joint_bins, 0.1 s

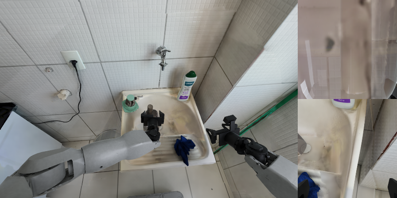R joints 35 -48 0 126 -48 -27 -17, 419 -314 149, 78 15 -60, 18 -98 -1, 89. L joints 41 29 -90 -88 -116 12 58, 593 -9 57, 93 -8 -36, 9 100 1, 89. Torso joints -124. Base. Head -5 55. Camera 166 55 783, 59 -6 -81, -9 -100 1

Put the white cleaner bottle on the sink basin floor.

128 128 128 128 128 128 128 252 128 131 128 120 127 127 133 255 128 128 128 128 128 128
